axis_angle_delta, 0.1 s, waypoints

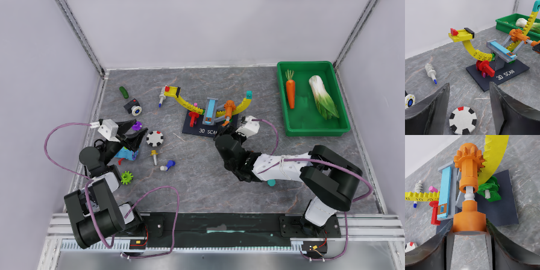R 325 -25 129, 97 -3 -24, -15 -85 -51, 36. L 298 278 204, 76 -63 15, -64 -77 0, 51. Camera -149 24 948, 48 4 -88, 1 -100 -4

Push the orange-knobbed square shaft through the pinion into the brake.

right position: 1.5 -0.4 0.1; rotation: 0.68 -0.41 -0.61 1.1; gripper: 2.8
left position: 0.0 0.0 -0.1; rotation: 0.45 -0.89 0.00 0.1; gripper: 5.1
